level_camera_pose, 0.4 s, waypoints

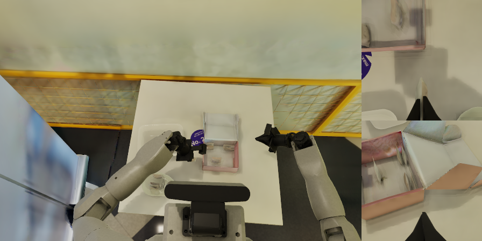R 351 1212 532, -74 60 32, 40 1 92, 0. L 30 1233 451, 38 92 -5, -11 -1 -99, 3. Camera 1391, -1 89 46, 100 2 0
R588803383426560532540501592000 L508808363538592495489499401003

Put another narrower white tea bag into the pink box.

R587811389423555532538500592000 L540810377538592496490500400000
